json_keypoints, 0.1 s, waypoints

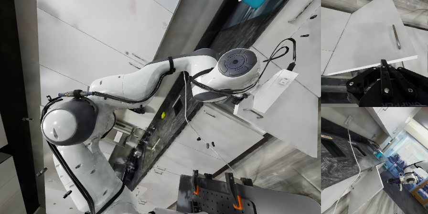R 547 -262 -22, 48 36 -80, -62 79 -2, 0. Camera 132 -454 406, 57 79 -21, 24 -40 -89
{"arm": {"points": [489.4, -304.7, 73.4, 553.6, -269.7, -22.2, 541.1, -253.8, -22.7]}}

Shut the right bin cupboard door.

{"arm": {"points": [495.3, -305.9, 12.6, 558.1, -266.9, -82.4, 545.3, -251.5, -82.5]}}
